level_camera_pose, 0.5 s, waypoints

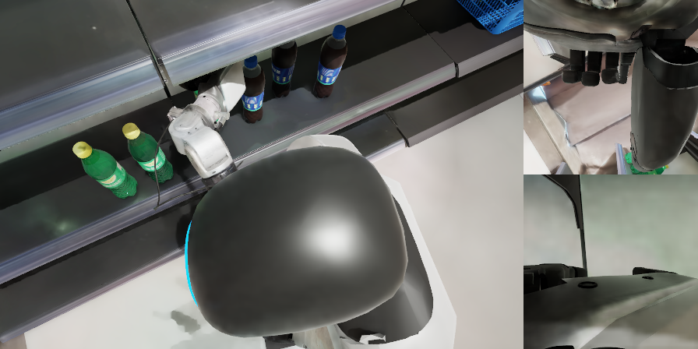R -137 509 485, -53 0 85, 85 0 53, 61, tips -46 64 198, -47 142 205, -40 77 130, -64 82 125, -80 90 121. L -169 628 -193, -91 15 39, -42 -24 -88, 104, tips 6 43 197, 11 170 209, 21 89 128, 40 92 130, 61 100 128. Camera 785, 0 92 39, 100 0 0
R466627371447500585585500553061t500500500i500500500m500500500r500500500l500500500 L458657202409515539458476412104t500500500i500500500m500500500r500500500l500500500

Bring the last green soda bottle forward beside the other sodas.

R464626371448499586586498552068
